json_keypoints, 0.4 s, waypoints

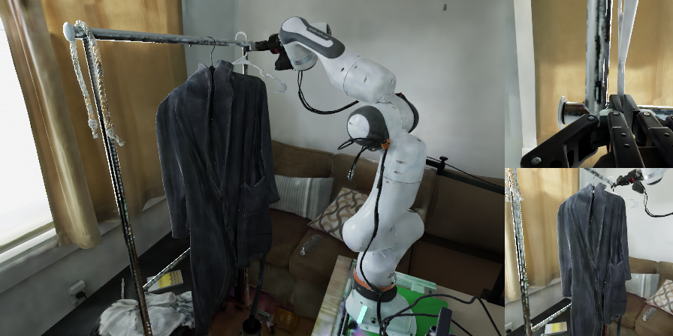R 624 -298 1164, 99 -10 -14, 10 99 0, 6. Camera 15 817 1145, 44 -82 -38, -88 -47 0
{"arm": {"points": [505.9, -285.8, 1180.3, 622.9, -310.7, 1164.1, 625.5, -285.2, 1164.0]}}

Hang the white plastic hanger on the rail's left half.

{"arm": {"points": [445.9, -288.7, 1229.3, 563.4, -308.8, 1212.3, 565.1, -288.5, 1212.3]}}
